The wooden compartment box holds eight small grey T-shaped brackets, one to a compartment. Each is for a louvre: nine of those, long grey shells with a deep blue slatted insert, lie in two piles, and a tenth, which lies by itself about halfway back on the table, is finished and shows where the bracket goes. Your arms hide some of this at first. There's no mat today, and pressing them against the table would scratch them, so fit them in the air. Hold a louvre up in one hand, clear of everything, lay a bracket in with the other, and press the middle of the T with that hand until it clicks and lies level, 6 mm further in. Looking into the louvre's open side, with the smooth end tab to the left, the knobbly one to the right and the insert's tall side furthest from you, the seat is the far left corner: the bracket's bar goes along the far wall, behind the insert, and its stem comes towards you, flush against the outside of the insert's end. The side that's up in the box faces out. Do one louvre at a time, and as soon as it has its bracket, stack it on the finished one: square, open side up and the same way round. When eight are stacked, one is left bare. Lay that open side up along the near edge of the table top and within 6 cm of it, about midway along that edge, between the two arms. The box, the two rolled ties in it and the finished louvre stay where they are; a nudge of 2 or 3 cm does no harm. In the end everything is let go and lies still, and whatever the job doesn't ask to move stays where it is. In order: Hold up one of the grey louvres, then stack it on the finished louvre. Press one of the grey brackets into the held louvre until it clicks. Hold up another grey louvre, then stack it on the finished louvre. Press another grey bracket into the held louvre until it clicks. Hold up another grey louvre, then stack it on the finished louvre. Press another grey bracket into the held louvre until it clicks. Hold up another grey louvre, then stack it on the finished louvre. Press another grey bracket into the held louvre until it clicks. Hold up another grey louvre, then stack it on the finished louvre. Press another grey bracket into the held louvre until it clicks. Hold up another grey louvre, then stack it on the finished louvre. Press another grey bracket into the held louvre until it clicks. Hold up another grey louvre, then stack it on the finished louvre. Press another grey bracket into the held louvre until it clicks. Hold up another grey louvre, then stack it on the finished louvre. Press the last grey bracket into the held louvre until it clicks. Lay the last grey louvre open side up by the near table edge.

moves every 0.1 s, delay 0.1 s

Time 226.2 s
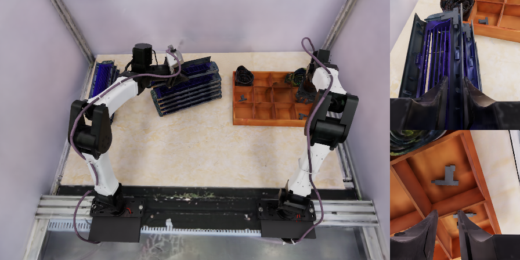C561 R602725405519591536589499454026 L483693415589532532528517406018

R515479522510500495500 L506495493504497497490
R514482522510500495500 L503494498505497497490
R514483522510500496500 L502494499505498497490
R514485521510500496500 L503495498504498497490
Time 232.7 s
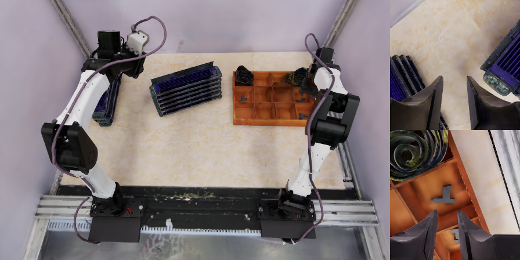C561 R607723411523586544589500454026 L436679419529561574583523449030

R503507506505500498500 L461518513490483505500
R503508507505501497500 L456519514489481505500
R504507509506501497500 L454519512489479505500
R504506508506501497500 L461515512490482504500
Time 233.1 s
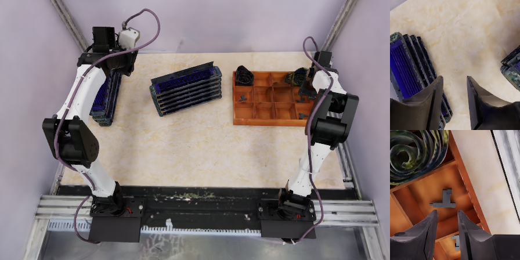C561 R607727412525585547589500454026 L425681422514568572590522463030

R503508507505501498500 L456517512490481504500
R504509508505501498500 L454519512488480504500
R503507508504501498500 L460518511490483503500
R503510507503501498500 L459520511489482503500
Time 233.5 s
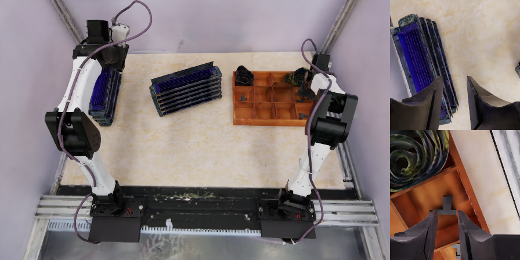C561 R607729413526582550588500453026 L413682426500572569595522477030

R502513505 L461522507488482503500
R502514503 L469518507491485503500
R501517501 L469519505491486503500
R501516501 L472521502491488502500
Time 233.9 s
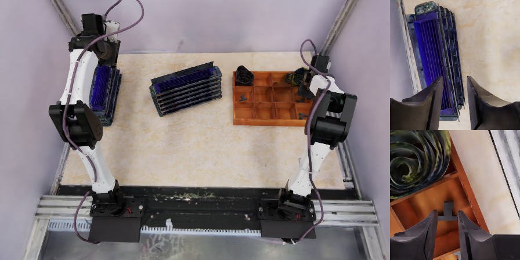C561 R608730414527581551588500453026 L406684428491576564597522487030

R501514501 L474517505492489502500
R501514501 L476518505493490502500
R501513501 L479519503493491502500
R501512501 L482519502493492502500
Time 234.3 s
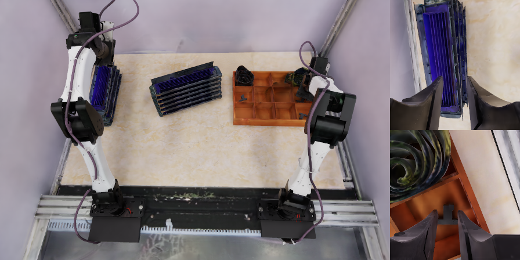C561 R608732414528581552588500453026 L401685429485579560597522495030

R501512500 L484519503494494502500
R501512500498500500500 L485520503495495502500
R501512500 L487520502496496501500
R501510500 L488521502496496501500
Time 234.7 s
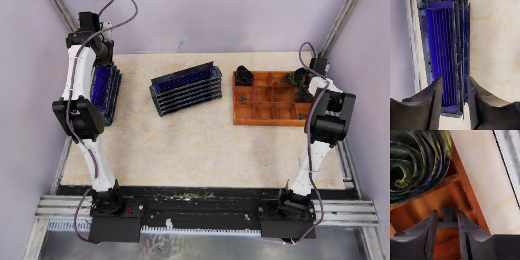C561 R608734415527581551588500453026 L399687429483580558597522497030

R501507500 L489523502496497502500
R501506500 L490523503496497502500
R501506500 L491519504497497502500
R501506500 L491514505499497502500
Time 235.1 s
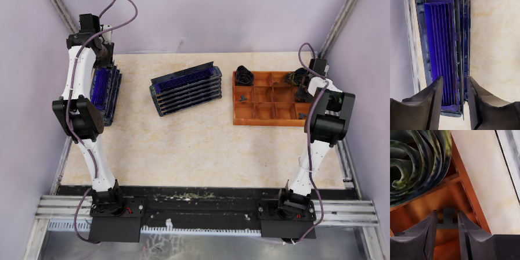C561 R608735415527581551588500453026 L398690428483581555598522498030

R501505500 L491513506499498502500
R501504499 L491513505499498502500
R501503498 L491512505499498502500
R500503497 L492512504499498502500
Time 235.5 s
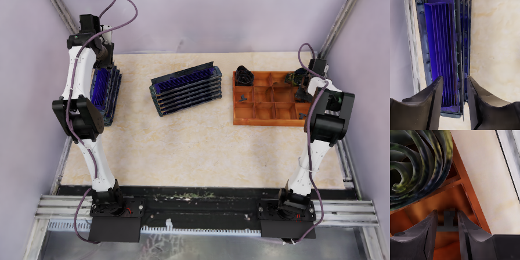C561 R608735415528581551588500453026 L398690429482581556597522498030

R500502497 L493511503
R500502497 L496510502
R500502497 L499507501
R500502497 L501502500
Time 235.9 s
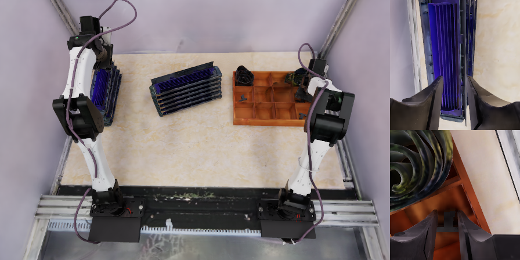C561 R608735415528581551588499453026 L396693430480581555597524500030

R500502497
R500502497 L501498500
R500502497 L501498500
R500502497 L501498500
R500502497 L501498500
R500502498 L501498500
R500502497 L501498500
R500502498 L501498500
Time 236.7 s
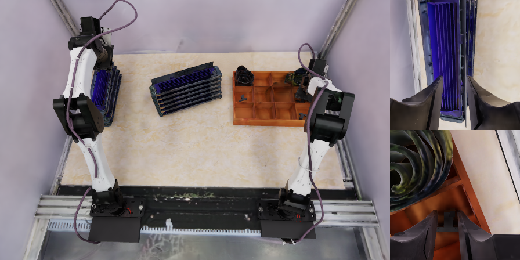C561 R608735415528581551588499453026 L396693430480582554597524500030

R500502498 L501498500
R500502498 L501501500500500500506
R500502498 L500504500500500500506
R499502498 L500514500
R499502498 L500523499500499500500
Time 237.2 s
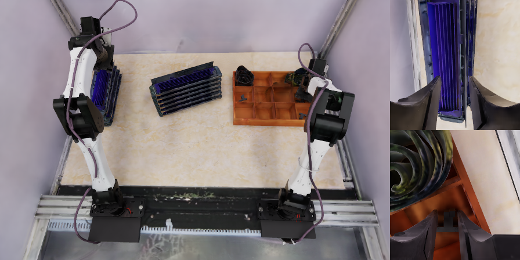C561 R608735415528581551588499453026 L396694430480582554597524500036

R499501498 L500530498
R500501498 L500523500503498500500
R500501498 L499512504506497500500
L499497506508497500500
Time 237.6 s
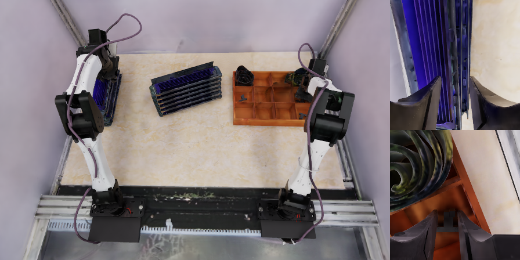C561 R608735415528581551588499453026 L396709428480586548597523498036

L499492506509497500500
L499492504508498500500
L499494502506498500500
L499493501506498500500
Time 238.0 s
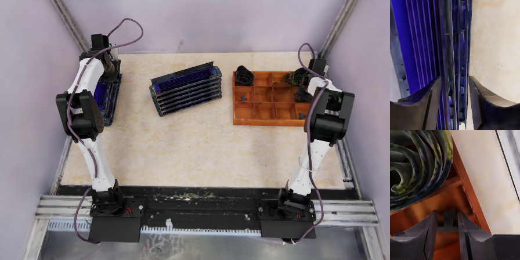C561 R608735415528581551588499453026 L396713428480585549597523499036

L499490502506498500500
L499492500505498500500
L499492500505498500500
L500495499504498500500
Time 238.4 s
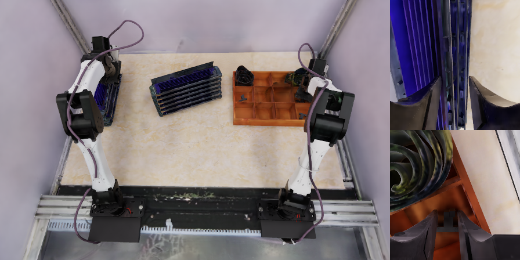C561 R608735415528581551588499453026 L396715429479583551597524500036

L500496498503498500500
L500496497503498500500
L500496496
L501496496
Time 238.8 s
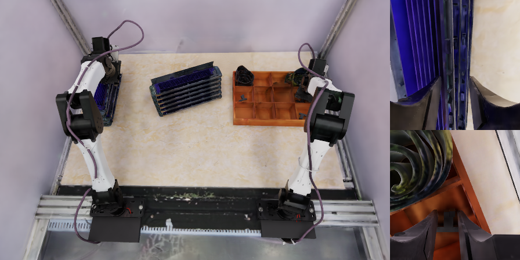C561 R608735415528581551588499453026 L396715430479582553597525501036

L501496496
L500496495
L500496495
L500496496
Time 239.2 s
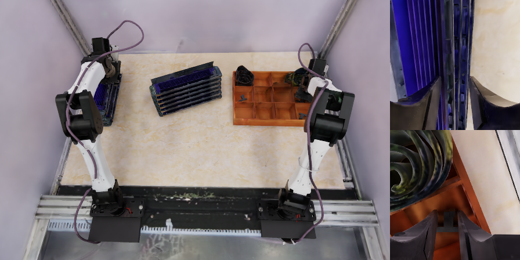C561 R608735415528581551588499453026 L396715430478581554597524502036

L501497497
L501497498
L500497498
L500497499
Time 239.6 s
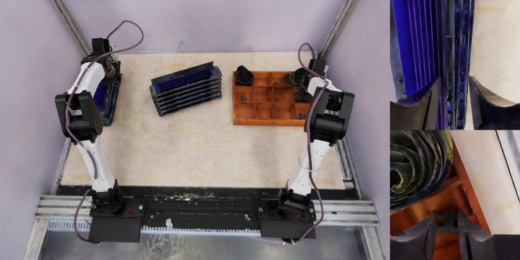C561 R608735415528581551588499453026 L396715429478582554597524503036

L499497499
L500497500
L500497500
L500498501
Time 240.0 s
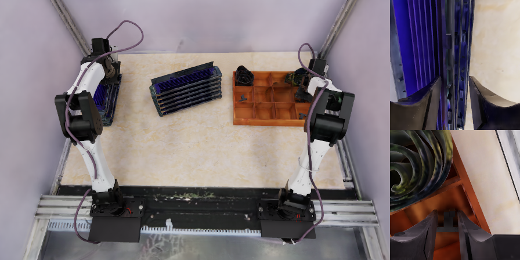C561 R608735415528581551588499453026 L396714428478582553597524503036

L500498501
hold
hold
L500499501500501500464
L500499501500501500464
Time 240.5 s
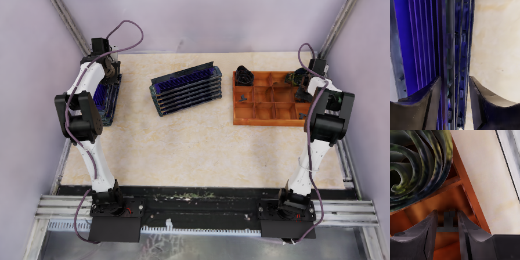C561 R608735415528581551588499453026 L396714428478582553597524503029

L500499501500501500478
L502501502
L502501502
L502501502
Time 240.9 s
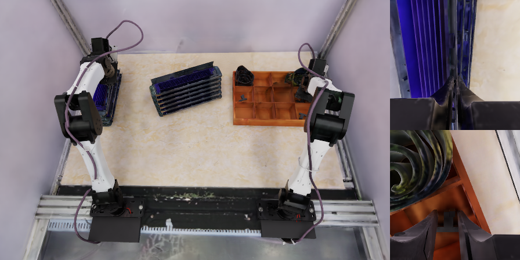C561 R608735415528581551588499453026 L395714428477582553597525503003

L501495502
L501489502
L501481501
L501473502
L502469497502497500498
L505468492502495501498
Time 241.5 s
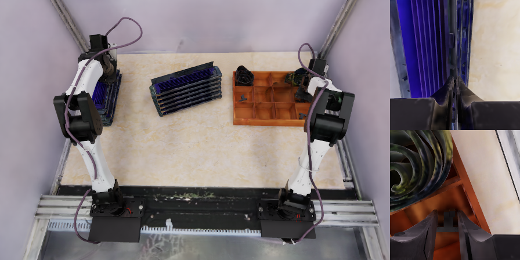C561 R608735415528581551588499453026 L396709428479583552597523502003

L510468477501491501498
L515461467502487501498
L519458462504485502498
L518463458503483503498
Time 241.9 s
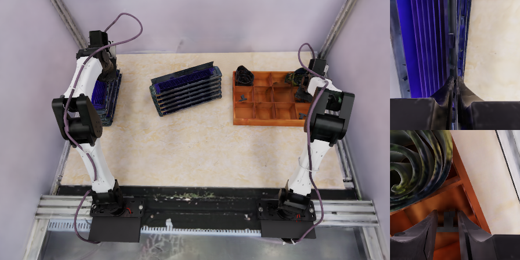C561 R608735415528581551588499453026 L401700421477583551597522508003

L514475456501482503498
L512486455499481503498
L511492453498480503498
L511492453498480503498
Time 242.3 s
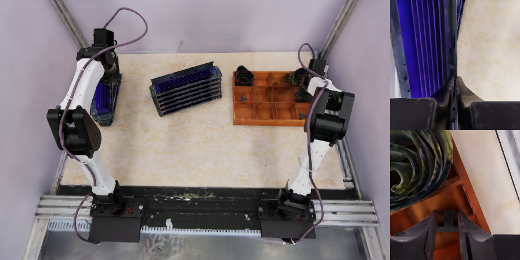C561 R608735415528581551588499453026 L407692410472583549596521519003

L512492453499480504498
L511494452500479504498
L510498451500479505498
L509503451499479505498
